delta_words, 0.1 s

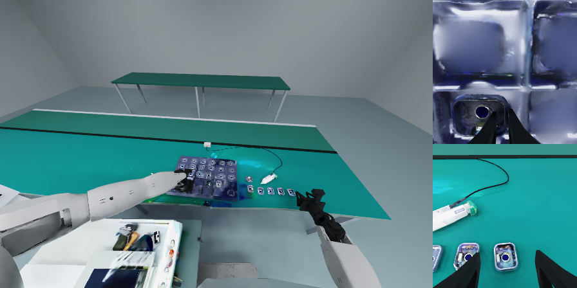R 484 676 292, 10 40 91, 99 -1 -11, 50. L -185 757 356, 1 99 17, 99 1 -11, 11. Base. Camera 785, 0 70 72, 100 0 0

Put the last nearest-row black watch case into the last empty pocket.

R right 0 open 1 L right 7 up 27 near 3 cw 1 open 8 B500500500
